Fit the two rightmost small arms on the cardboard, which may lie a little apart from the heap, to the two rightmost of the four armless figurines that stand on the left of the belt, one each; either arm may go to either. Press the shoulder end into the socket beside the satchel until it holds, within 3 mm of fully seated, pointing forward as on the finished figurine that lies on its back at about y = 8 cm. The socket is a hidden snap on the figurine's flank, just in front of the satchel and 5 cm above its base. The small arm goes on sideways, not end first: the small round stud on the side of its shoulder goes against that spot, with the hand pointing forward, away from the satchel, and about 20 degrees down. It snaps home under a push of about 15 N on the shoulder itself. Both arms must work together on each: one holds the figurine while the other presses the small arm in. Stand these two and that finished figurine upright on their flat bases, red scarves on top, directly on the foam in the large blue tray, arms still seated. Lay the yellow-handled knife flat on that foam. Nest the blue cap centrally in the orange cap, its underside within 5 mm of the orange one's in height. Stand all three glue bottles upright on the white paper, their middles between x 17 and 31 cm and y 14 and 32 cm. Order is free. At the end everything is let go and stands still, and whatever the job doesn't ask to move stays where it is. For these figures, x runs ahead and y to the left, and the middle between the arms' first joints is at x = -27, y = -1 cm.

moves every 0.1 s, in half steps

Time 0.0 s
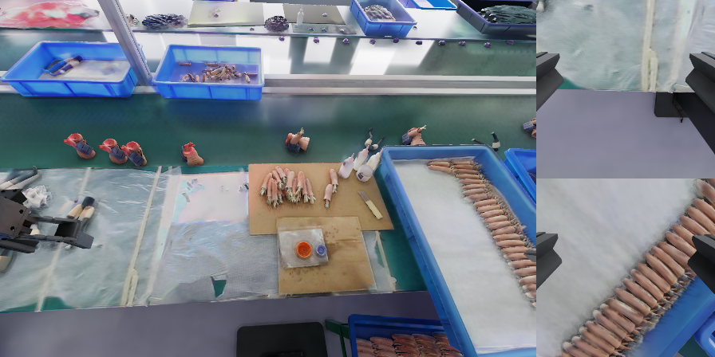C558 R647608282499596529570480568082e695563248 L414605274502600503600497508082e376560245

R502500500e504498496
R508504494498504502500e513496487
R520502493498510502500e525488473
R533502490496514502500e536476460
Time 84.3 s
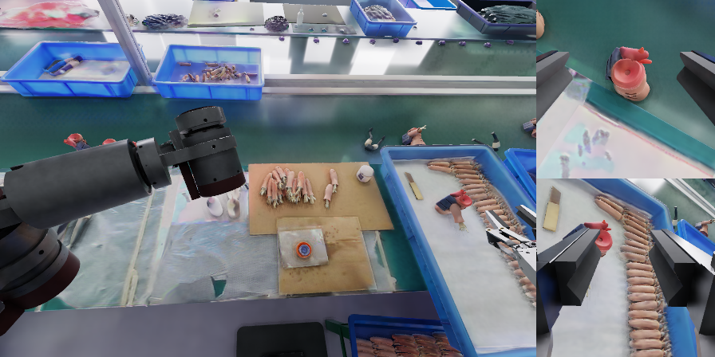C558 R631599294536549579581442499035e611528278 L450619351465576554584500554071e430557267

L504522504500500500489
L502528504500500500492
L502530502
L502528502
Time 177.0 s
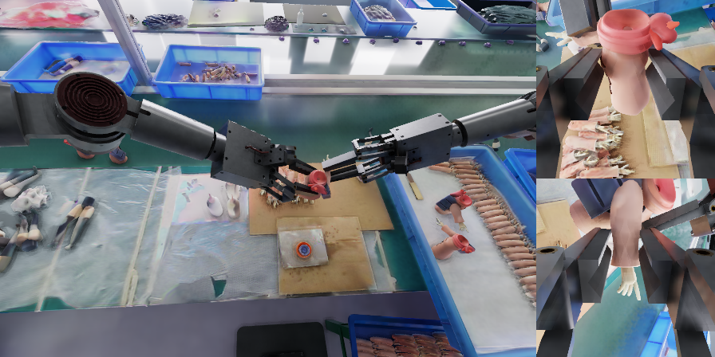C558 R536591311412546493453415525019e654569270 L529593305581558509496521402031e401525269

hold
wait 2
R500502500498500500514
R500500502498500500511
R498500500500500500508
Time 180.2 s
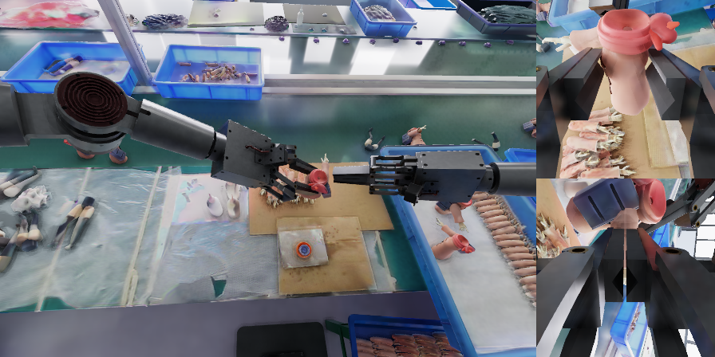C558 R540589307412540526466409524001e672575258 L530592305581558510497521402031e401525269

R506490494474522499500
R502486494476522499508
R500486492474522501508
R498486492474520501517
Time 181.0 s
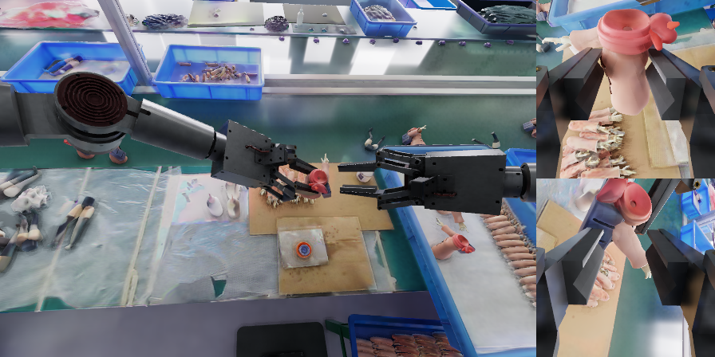C558 R541585303423554534483432571033e661573266 L530592305581558510497521402031e401525269

R492486494474522501514
R490482492474520501519
R491484490474520501513
R488484491474522501511
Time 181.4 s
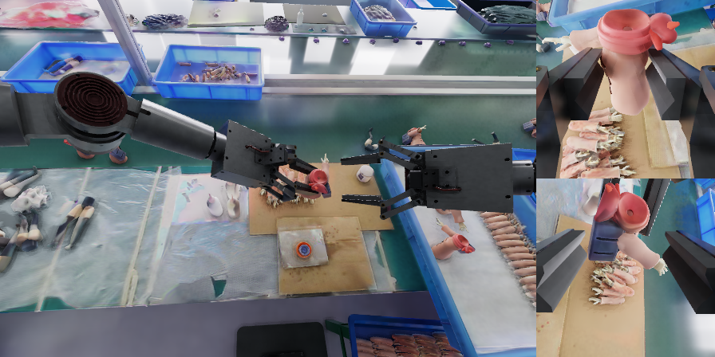C558 R540583301429562534497449586055e651570271 L530592305581558510497521402031e401525269

R486486491472522501506
R486486491472520501500e451472522
R486486491472520501500e455470520
R486486493472522501500
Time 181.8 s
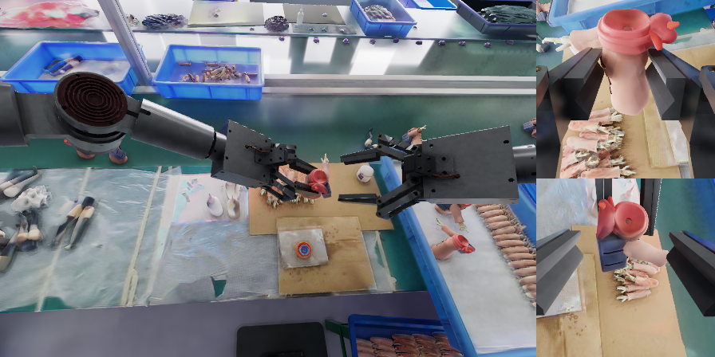C558 R538581300435569531513470594059e640565275 L530592305581558510497521402031e401525269

R484486491472522501500
R490490494486512501500
R494494496
hold
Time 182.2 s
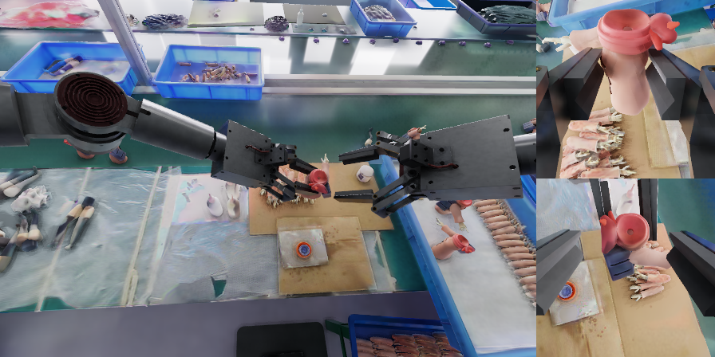C558 R536579299437572530521478595059e634563276 L530592305581558510497521402031e401525269

hold
hold
R484514507e496510494
R459544520500498502500e489528481
R455552520e489534477
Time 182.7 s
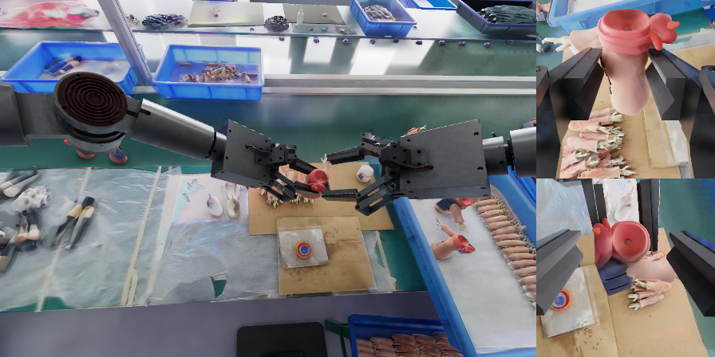C558 R531584302436571530520478595059e633565274 L530592305581558510497521402031e401525269

R478530507e495520488
R496508500
hold
hold
hold
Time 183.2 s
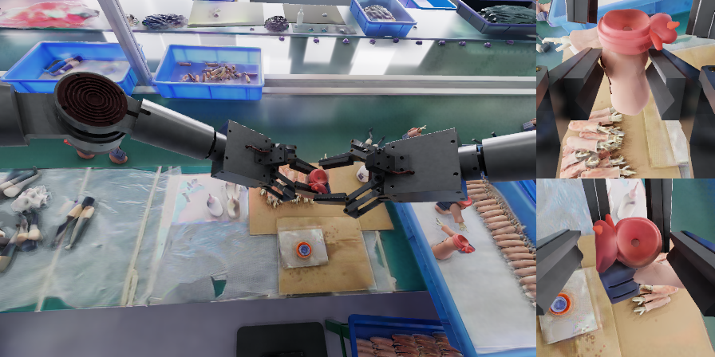C558 R529587302436571529520479596059e632567273 L530592305581558510497521402031e401525269

R498498500500498502460
R498498498502498502460
R500500500500500500460
R500500500500500500460
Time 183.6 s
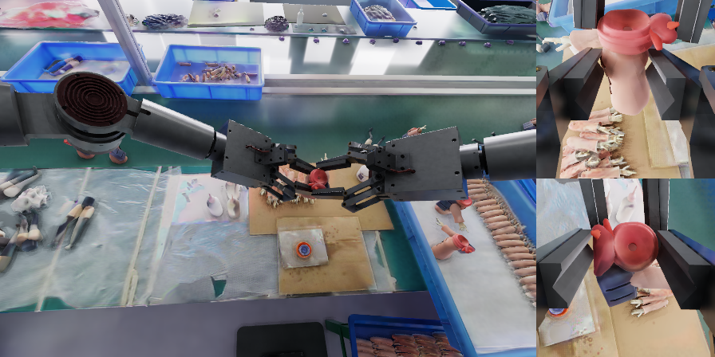C558 R529586302436571530520478596044e632567273 L530592305581558510497521402031e401525269

R500500500500500500460
R500500500500500500460
L500500500498500500528
L500500500498500500528
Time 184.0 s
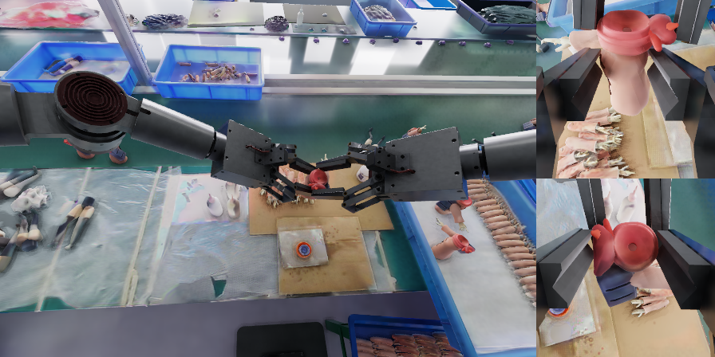C558 R529586302436571529520478596044e632567273 L530592305581558509496520402043e401525269

L500500500500500500523
L500500500500500500506
hold
hold
R522462491
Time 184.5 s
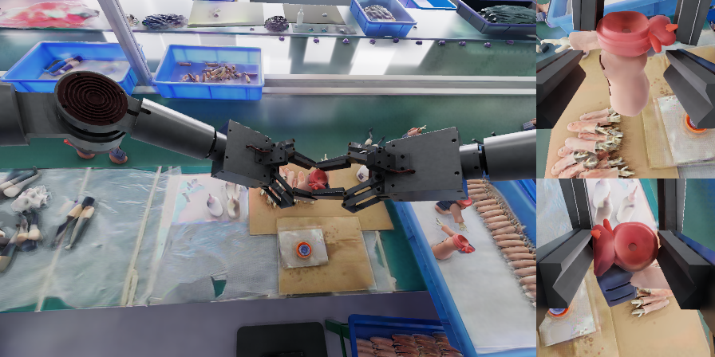C558 R530586302436571529520479596044e632567273 L530592305581558509496520402057e401525269

R545424480
R528446491
R508484502
hold
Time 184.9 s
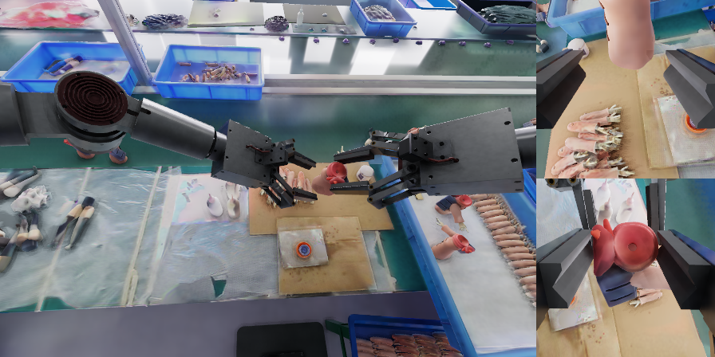C558 R534577300436571530520478596044e634562276 L530592305581558509496520402057e401525269

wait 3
R504504498498498500490e506502498
R518510497494498498490e514504499
R536518494490496496490e524506499
R553524491488494495490e538508498
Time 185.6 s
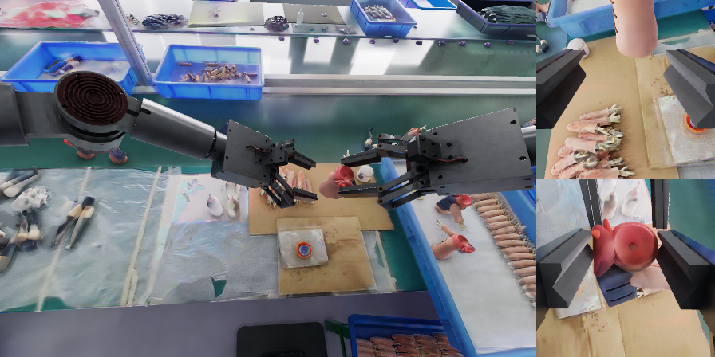C558 R540579299436573525516482597044e638563276 L530592305581558509496520402057e401525269

R567528485484492495490e548508496
R581526480482490493490e556506495
R591520475480488493490e562504493
R598512467480484497490e569502491
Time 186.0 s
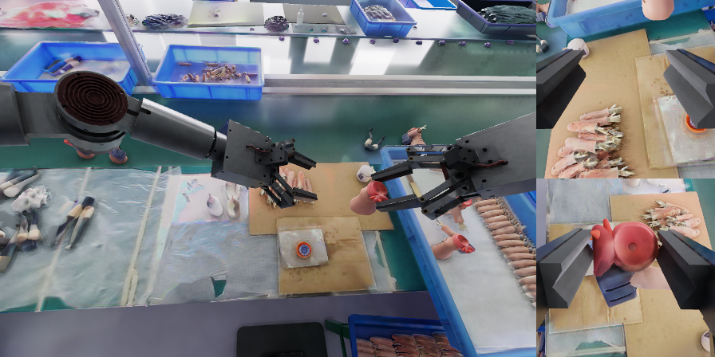C558 R557584294438578508506494600044e649564275 L530592305581558509496520402057e401525269

R602502461482482499490e575500488
R606492455486480499490e577494486
R609482451488478501490e577488484
R609474447492476502490e577484480
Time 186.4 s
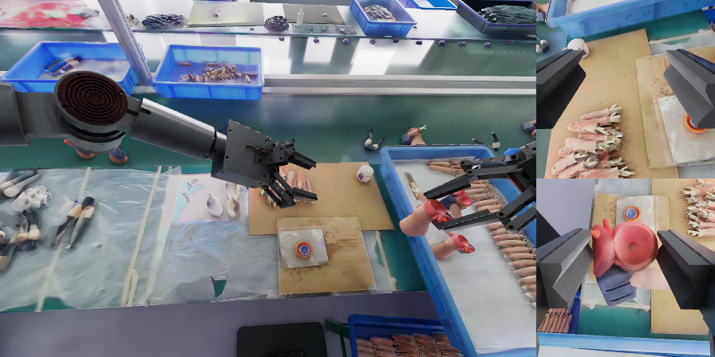C558 R579581283437577490489503599044e665563272 L530592305581558509496520402057e401525269

R605468445496476504490e573480480
R601462445498474504490e569478477
R595462445500474504490e563472479
R585462446502474504490e557472479
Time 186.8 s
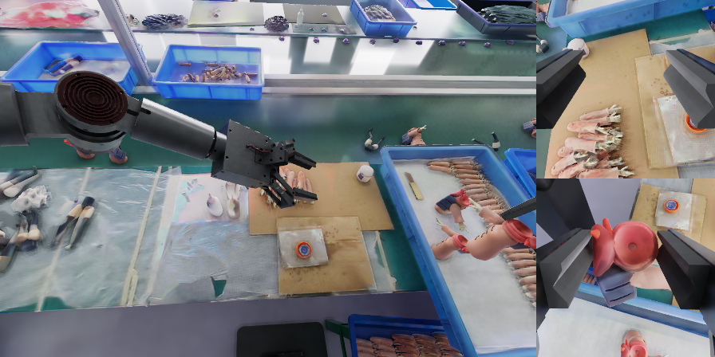C558 R599573271438575477468503595044e679558268 L530592305581558509496520402057e401525269

R577464450504476504490e547472482
R566468457504480502490e539474484
R552474463504482502490e531476488
R537480472504486502490e522482491
